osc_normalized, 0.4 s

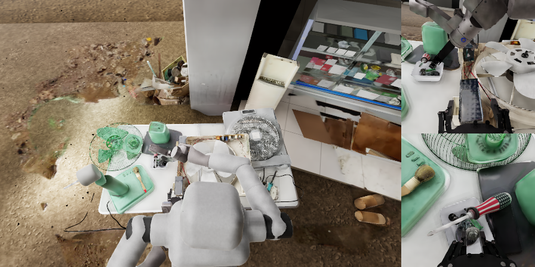R 402 260 54, 18 54 -82, 95 -31 0, 23. L 190 146 125, 95 -10 -28, -5 -98 17, 69. Camera -6 28 1195, 46 -2 -89, -3 -100 0

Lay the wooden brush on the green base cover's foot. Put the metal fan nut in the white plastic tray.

[0.008, 0.000, -0.082, 0.004, -0.004, -0.002, -0.02, -0.001, -0.003, 0.000, 0.000, 0.000, 0.000, -1.00]
